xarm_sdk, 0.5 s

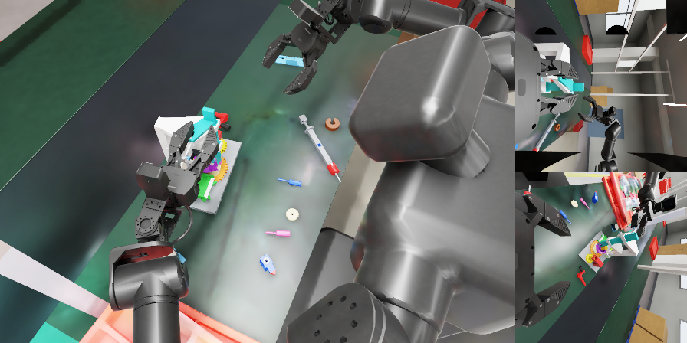R 400 -316 190, 40 58 -71, 83 -56 0, 107. L 442 -50 264, 24 -97 0, -97 -24 0, 41. Camera 101 321 886, 25 -46 -85, -88 -47 0
right.set_servo_cartesian([399.6, -315.5, 190.3, -179.9, -44.6, 55.5])
right.set_gripper_position(847)
left.set_servo_cartesian([441.7, -50.1, 264.1, -126.5, -89.7, -129.7])
left.set_gripper_position(323)

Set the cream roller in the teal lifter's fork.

right.set_servo_cartesian([399.5, -315.4, 190.4, -179.8, -44.7, 55.5])
right.set_gripper_position(848)
left.set_servo_cartesian([430.4, -9.4, 263.1, -138.0, -89.7, -118.2])
left.set_gripper_position(334)
